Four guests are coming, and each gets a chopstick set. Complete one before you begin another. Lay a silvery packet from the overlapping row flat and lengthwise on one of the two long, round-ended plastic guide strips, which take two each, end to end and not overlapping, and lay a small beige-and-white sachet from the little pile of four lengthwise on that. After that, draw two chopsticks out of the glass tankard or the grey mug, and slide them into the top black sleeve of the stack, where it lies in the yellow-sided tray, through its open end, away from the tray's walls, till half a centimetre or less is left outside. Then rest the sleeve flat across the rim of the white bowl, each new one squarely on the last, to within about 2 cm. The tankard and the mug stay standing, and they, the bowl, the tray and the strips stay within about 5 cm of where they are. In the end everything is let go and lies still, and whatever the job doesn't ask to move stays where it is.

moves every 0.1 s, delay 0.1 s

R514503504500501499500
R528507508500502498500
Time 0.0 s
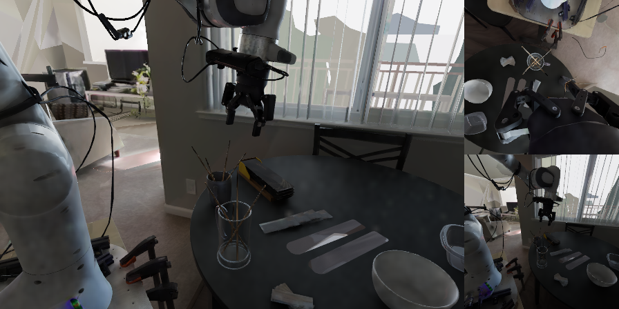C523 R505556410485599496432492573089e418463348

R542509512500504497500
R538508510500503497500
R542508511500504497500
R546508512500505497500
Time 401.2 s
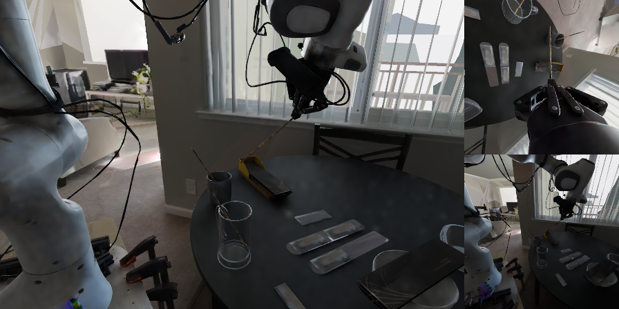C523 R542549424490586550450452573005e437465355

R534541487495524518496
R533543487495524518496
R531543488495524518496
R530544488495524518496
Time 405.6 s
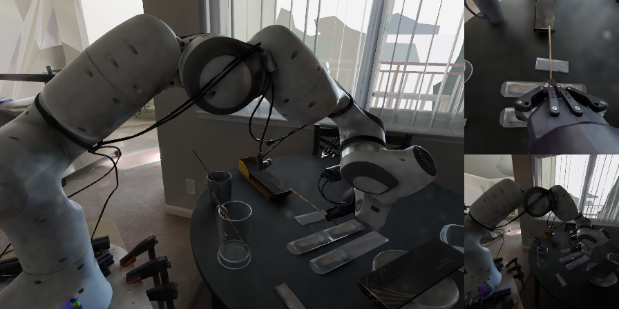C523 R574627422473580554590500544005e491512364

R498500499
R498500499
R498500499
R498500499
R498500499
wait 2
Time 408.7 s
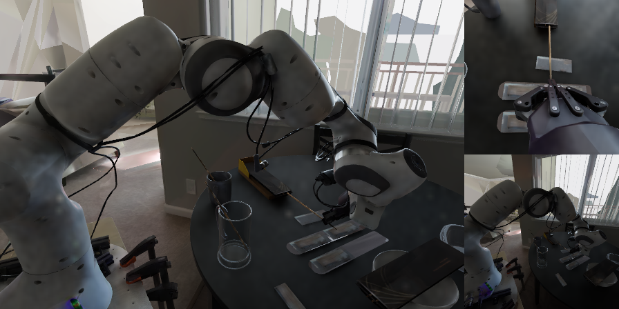C523 R573631423474582551590500544005e491513366

hold
hold
hold
hold
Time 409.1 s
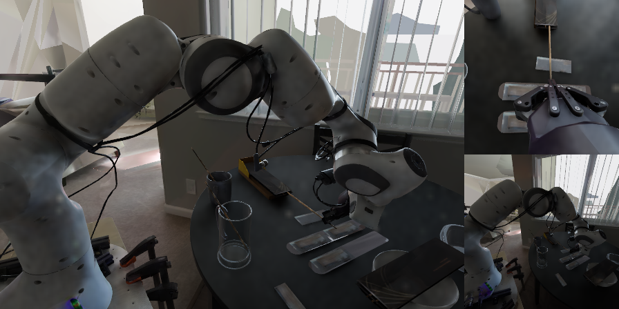C523 R573631423475582552590500544005e491513366

hold
R500501501
R499501501
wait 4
R500501502
R500502502
R499502502
R500502501
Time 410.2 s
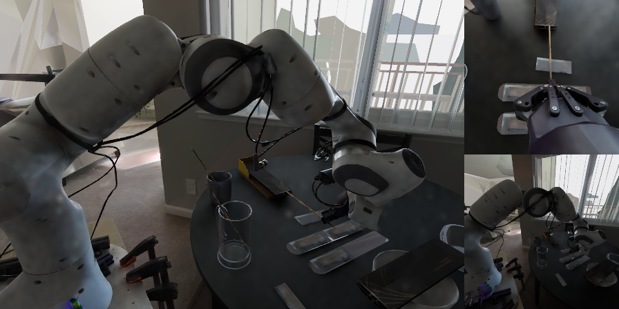C523 R573631424474581552590500544005e491513366

R500502501
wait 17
R501501500
R501502499
R501502499
R501502499
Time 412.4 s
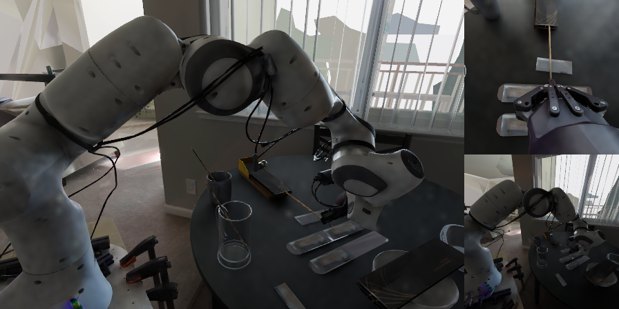C523 R572632424475581552590500544005e491513366

hold
hold
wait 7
R500500502
R499500502
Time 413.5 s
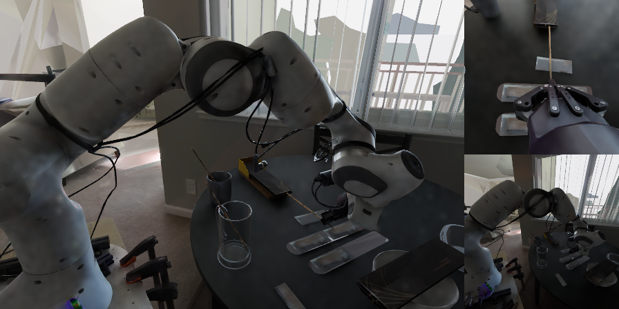C523 R573632424475582552590500544005e491513366

R499500502
R499500502
R499499502
R499499502
R499499502
R499499502
R499500502
R499500501
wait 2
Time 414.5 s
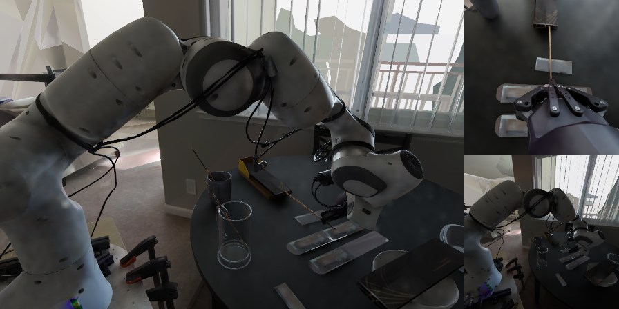C523 R573632425475582552590500544005e491513366

hold
R499499500
R499498500
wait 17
R498501501
R498502501
R498502501
R498502501
R498502501
R498502500
R498502500
R499502500
hold
hold
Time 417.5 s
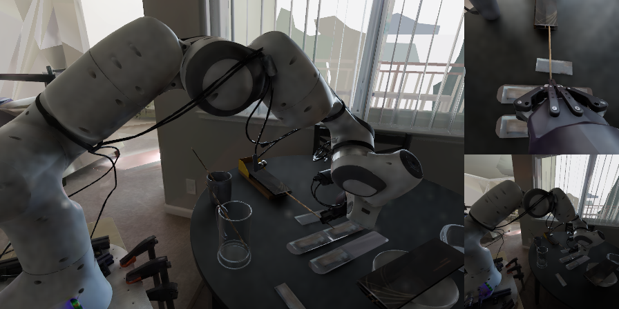C523 R572632425474581552590500544005e491513366

hold
hold
hold
R501501501
R500501502
R500501502
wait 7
R500501501
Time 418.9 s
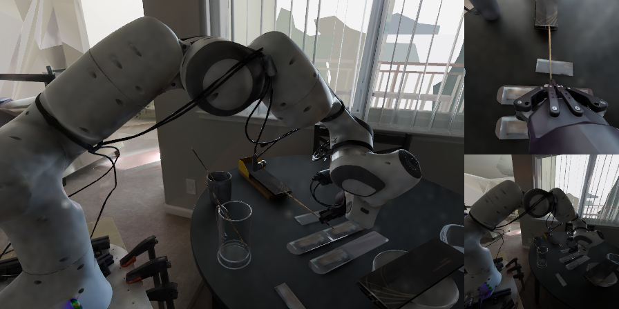C523 R572633425474581552590500544005e491513367

R500501502
R499500504
R498500505
R498500504
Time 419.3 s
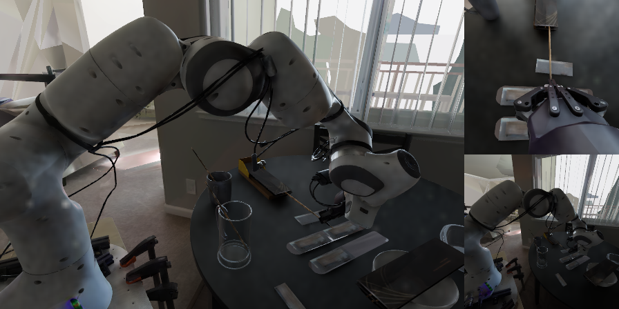C523 R572633426474581552590500544005e491513367

R499500502
hold
hold
hold
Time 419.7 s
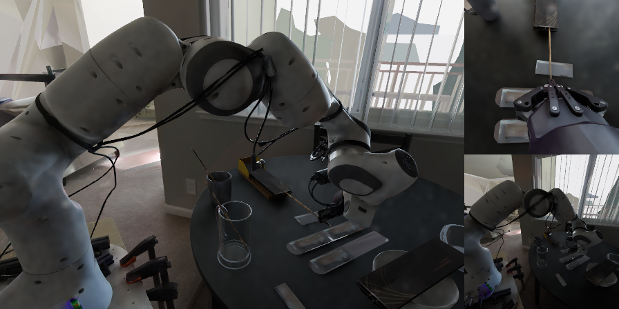C523 R571633427475581552590500544005e491513367

R499498501
R497496503
R495496508
R494495510
R494495511499500500496
R495496508
R495497507
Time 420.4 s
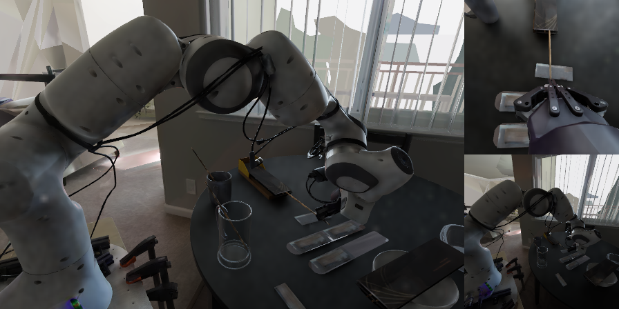C523 R570632430475581552590500544005e490513368

R495497506
R495498506
R495497507
R496497505
